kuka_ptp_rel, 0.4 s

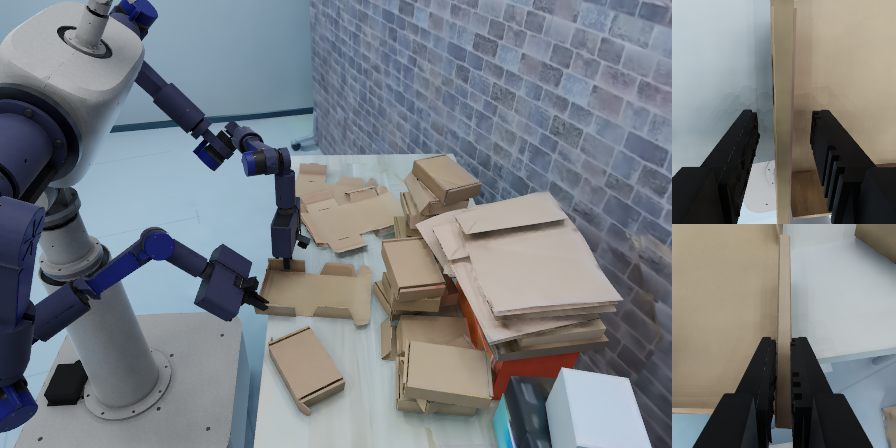R joints -80 91 46 -124 -46 69 50, 323 -134 40, 71 -2 -70, -16 -98 -13, 6. L joints 12 102 -25 -76 -39 99 -62, 380 12 36, -3 -10 -99, -16 -98 11, 23. Camera 441 -903 867, 5 79 -62, 100 -7 0

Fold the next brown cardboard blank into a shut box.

R: GRIP(0.0)
L: PTP_REL {A1 -6.84, A2 2.30, A3 -4.21, A4 9.44, A5 -3.51, A6 -2.38, A7 6.15}
L: GRIP(32.4)
